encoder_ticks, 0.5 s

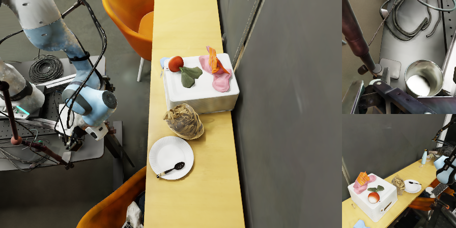R joints 28 28 -49 -146 -4 127 -30, 209 -204 218, -69 -11 -71, -15 99 -1, 89. Camera 638 -597 1190, 2 45 -89, 100 -6 0
2364,2363,1487,390,2004,3493,1704,89

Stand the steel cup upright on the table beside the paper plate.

2351,2359,1501,373,2027,3530,1698,89
